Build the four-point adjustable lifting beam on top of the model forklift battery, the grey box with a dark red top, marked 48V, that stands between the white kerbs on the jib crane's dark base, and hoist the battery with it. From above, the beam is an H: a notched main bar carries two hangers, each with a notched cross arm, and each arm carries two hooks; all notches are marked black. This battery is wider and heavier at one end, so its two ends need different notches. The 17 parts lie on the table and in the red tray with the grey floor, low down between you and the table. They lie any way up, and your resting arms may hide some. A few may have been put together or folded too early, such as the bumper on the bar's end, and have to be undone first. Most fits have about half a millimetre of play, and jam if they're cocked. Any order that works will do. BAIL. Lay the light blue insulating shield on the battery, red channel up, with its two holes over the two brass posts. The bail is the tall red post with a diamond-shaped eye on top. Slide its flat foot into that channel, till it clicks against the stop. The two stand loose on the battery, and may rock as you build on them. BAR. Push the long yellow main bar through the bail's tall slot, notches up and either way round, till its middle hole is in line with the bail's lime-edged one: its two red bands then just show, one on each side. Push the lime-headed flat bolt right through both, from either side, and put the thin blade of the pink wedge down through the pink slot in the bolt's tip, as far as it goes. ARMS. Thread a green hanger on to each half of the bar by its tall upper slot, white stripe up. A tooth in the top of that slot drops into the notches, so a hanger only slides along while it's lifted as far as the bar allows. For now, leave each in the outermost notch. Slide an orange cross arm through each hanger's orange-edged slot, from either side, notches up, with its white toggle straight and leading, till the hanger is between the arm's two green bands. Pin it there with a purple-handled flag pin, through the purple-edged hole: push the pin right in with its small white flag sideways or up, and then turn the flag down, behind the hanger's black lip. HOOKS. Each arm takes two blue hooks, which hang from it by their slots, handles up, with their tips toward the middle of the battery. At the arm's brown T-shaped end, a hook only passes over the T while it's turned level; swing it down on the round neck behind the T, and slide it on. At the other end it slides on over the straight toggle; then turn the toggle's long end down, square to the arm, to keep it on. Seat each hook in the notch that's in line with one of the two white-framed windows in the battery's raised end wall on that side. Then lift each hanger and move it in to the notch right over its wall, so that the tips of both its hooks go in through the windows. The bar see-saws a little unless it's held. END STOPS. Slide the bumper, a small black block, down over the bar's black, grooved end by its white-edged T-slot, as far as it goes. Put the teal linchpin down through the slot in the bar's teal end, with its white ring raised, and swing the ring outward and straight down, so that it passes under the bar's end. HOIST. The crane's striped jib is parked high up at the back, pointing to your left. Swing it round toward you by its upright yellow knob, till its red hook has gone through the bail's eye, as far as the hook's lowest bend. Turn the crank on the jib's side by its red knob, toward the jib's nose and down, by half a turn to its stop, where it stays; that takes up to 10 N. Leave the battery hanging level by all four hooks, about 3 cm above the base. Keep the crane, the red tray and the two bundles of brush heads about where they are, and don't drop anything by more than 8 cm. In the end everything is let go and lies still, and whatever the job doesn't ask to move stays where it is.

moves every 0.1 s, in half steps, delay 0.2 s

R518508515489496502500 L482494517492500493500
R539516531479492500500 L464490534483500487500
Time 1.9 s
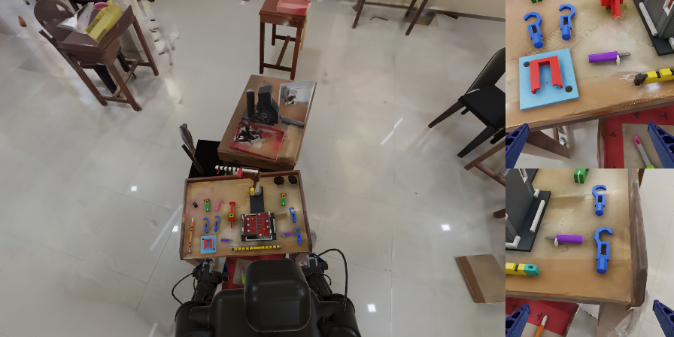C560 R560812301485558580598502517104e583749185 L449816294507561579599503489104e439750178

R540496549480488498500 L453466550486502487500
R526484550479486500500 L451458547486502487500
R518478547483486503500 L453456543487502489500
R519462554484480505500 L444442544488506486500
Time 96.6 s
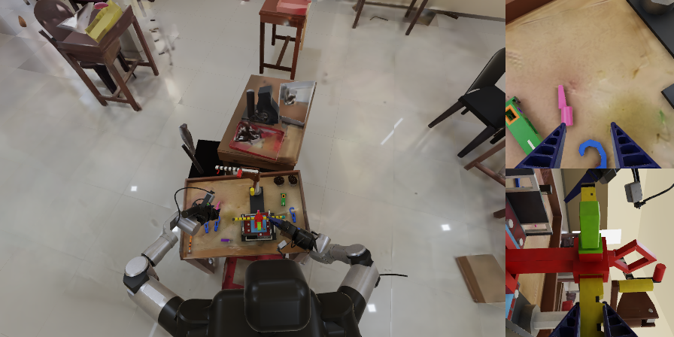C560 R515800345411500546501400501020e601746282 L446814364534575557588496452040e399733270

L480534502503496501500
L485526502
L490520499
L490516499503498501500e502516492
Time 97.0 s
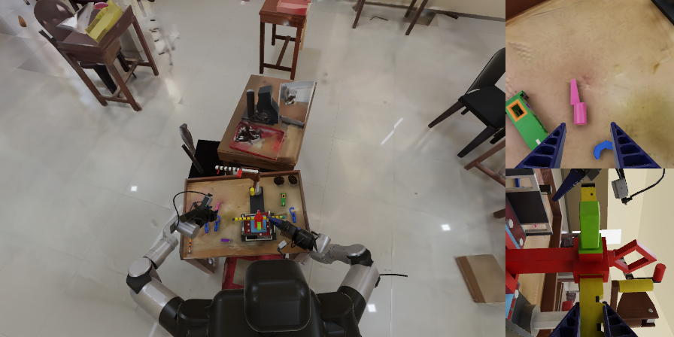C560 R515800345411500546501400501020e601746282 L443820365533572560589498454040e400737269

L490516499e502516492
L492516498
L492512502
L494512501
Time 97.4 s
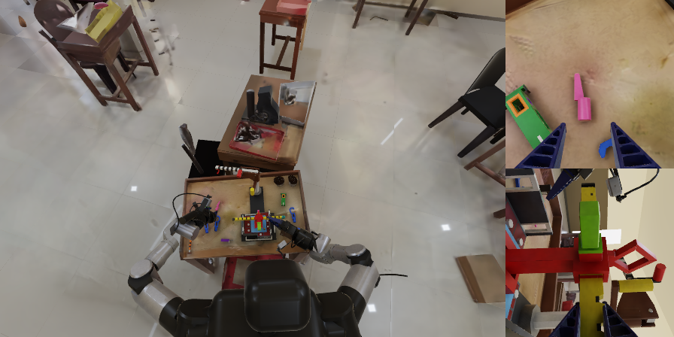C560 R515800345411500546501400501020e601746282 L441823365533572562589499454040e401739268

L493514500503498501500
L493512500
L495510496
L497504499
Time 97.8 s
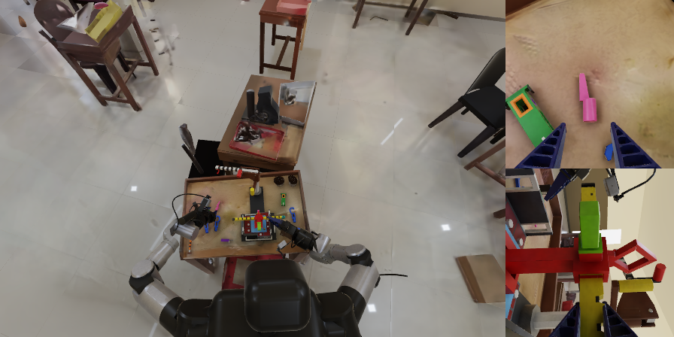C560 R515800345411500546501400501020e601746282 L440824366532571563589500455040e401740268

L499504498
L497504499
L497504499
hold
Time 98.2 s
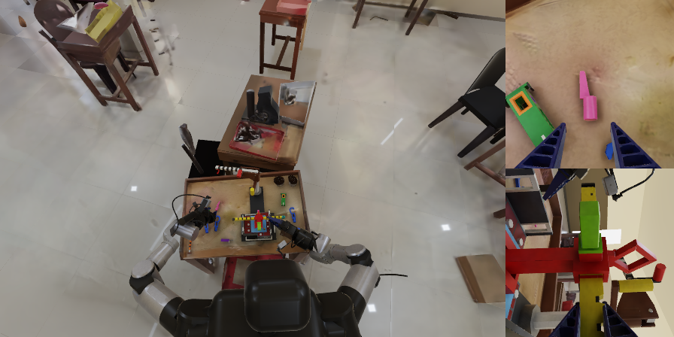C560 R515800345411500546501400501020e601746282 L440825366532571563589499455040e401740268

hold
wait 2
L507514508
L512526516501498497500
L515528522
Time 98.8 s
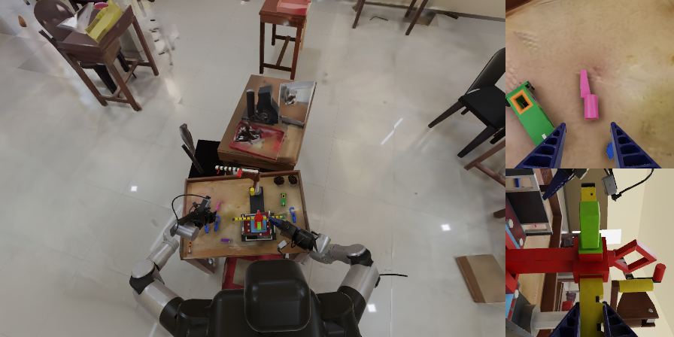C560 R515800345411500546501400501020e601746282 L440826366532571563589500455040e402741268

L508522521
L507516519
L503506512
L502504511
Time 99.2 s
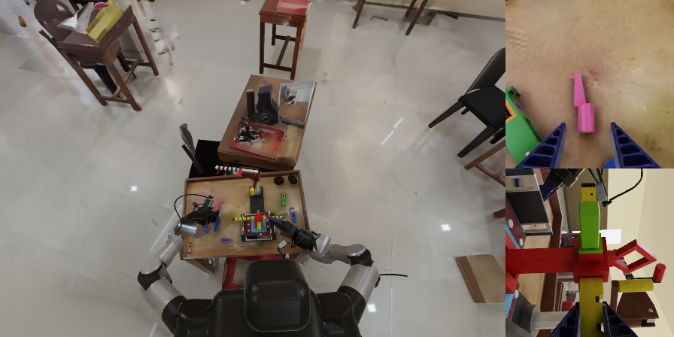C560 R515800345411500546501400501020e601746282 L442832369532570563590498456040e407745271

L502506511
L504506511
L503504512
L503502510
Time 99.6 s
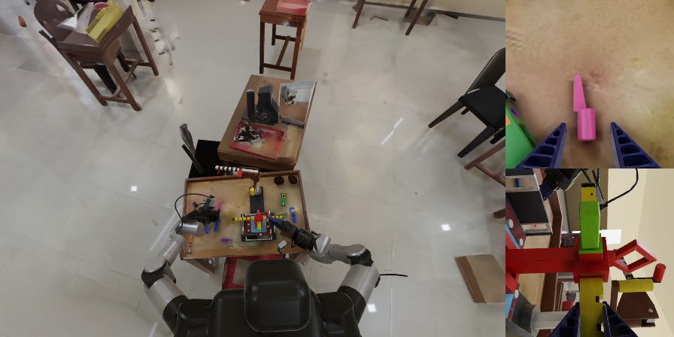C560 R515800345411500546501400501020e601746282 L443834370532571563590498456040e410747272

L502502508
L503502510
L503502510
L501500506502500499460
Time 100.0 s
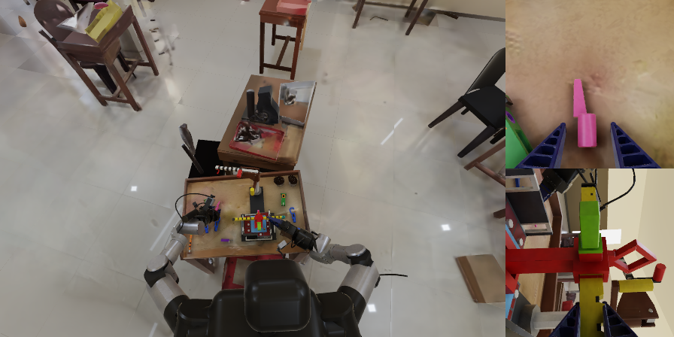C560 R515800345411500546501400501020e601746282 L444835372532570563590499456040e412748273

L499498503502500499460
L498498501500498500473
L498500501500500500483
L500500500500502500483
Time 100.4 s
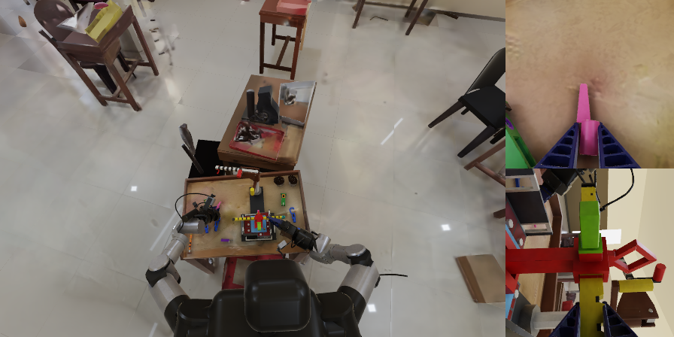C560 R515800345411500546501400501020e601746282 L444835373532570564590498456018e413749274

L498500501500498500483
hold
hold
hold
